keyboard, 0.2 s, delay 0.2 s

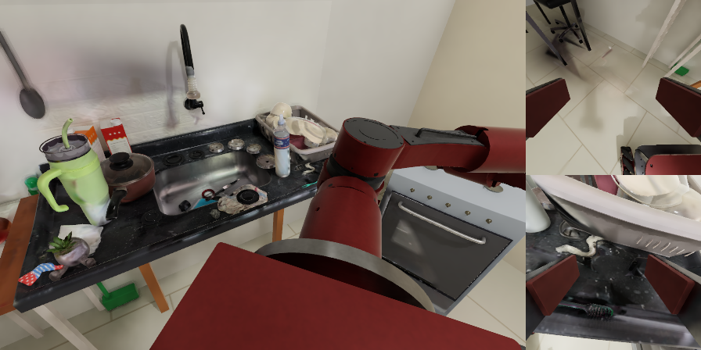R 277 536 818, -39 63 67, 77 -18 62, 69. L -558 736 -292, -70 65 28, 36 -2 93, 92. Base. Head -69 37. Camera 606, 1 60 80, 100 -1 0

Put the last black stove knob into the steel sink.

R> d17 f2 w7 k2 e4 j3
